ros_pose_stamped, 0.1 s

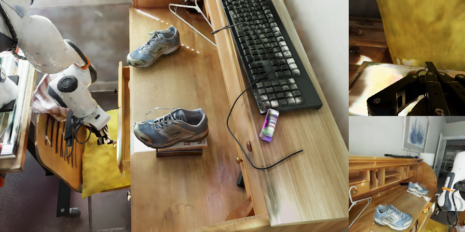R 401 -185 54, 23 -11 -97, 1 99 -11, 0. Camera 582 -834 1171, 7 55 -83, 99 -12 0
pose: {position: {x: 0.4005, y: -0.1850, z: 0.0538}, orientation: {x: -0.001, y: 0.992, z: -0.054, w: 0.114}}
gripper: {position: 0.0000}

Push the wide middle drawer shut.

pose: {position: {x: 0.4453, y: -0.1867, z: 0.0535}, orientation: {x: 0.009, y: 0.988, z: -0.059, w: 0.145}}
gripper: {position: 0.0002}
